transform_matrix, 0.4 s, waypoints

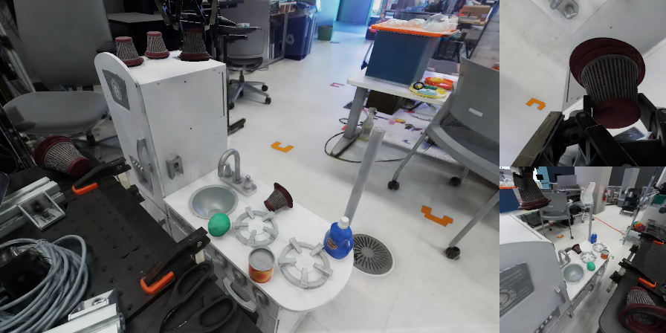R 637 260 483, 22 24 -95, -75 66 -1, 50. Camera 232 -334 595, 59 56 -59, 70 -71 3
matrix: -0.620 -0.752 0.224 0.637 -0.714 0.659 0.236 0.260 -0.325 -0.013 -0.946 0.483; gripper: 0.050

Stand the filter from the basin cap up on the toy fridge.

matrix: -0.620 -0.725 0.298 0.637 -0.653 0.688 0.315 0.379 -0.434 0.001 -0.901 0.486; gripper: 0.010
